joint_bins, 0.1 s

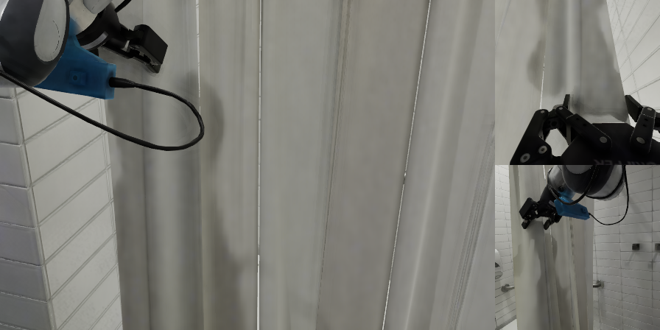R joints -3 -21 32 -138 9 171 7, 543 288 922, 73 27 -62, -30 95 5, 83. Camera -18 -346 1156, 72 55 -43, 61 -80 0

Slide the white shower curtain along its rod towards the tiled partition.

126 128 131 128 127 128 131 101
